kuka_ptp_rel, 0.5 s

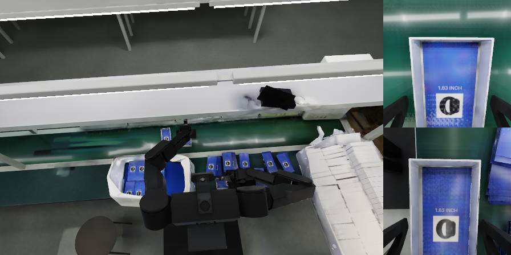R joints -21 59 68 -117 -32 28 49, 197 -189 29, 1 34 -94, 100 -3 0, 84. L joints 54 -7 -73 55 65 43 -63, 561 56 23, 20 -1 -98, -3 -100 0, 94. Camera -136 45 1374, 49 -2 -87, -8 -100 -2

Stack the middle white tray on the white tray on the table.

R: PTP_REL {A1 -1.87, A2 1.11, A3 -1.01, A4 -2.74, A5 -3.97, A6 0.25, A7 3.11}
R: GRIP(85.3)
L: PTP_REL {A1 -0.01, A2 0.10, A3 0.02, A4 -0.30, A5 0.14, A6 -0.20, A7 -0.18}
L: GRIP(84.0)
